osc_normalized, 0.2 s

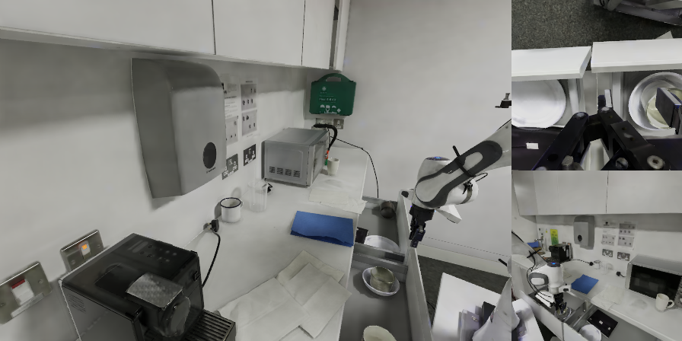R 282 -225 -6, 2 2 -100, -26 97 1, 48. Camera 223 785 601, 61 -71 -36, -76 -65 -1

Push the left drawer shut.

[-0.123, -0.126, -0.015, 0.005, -0.003, -0.001, -0.11]
